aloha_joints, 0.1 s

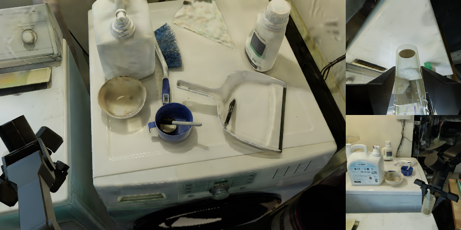R joints 48 126 93 -22 -17 156, 332 439 60, 16 61 -78, -97 22 -2, 40. Camera 160 6 784, 49 13 -86, 26 -97 0
[0.830, 2.195, 1.619, -0.378, -0.298, 2.716, 0.47]

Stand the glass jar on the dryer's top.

[0.834, 2.262, 1.526, -0.221, -0.320, 2.774, 0.39]
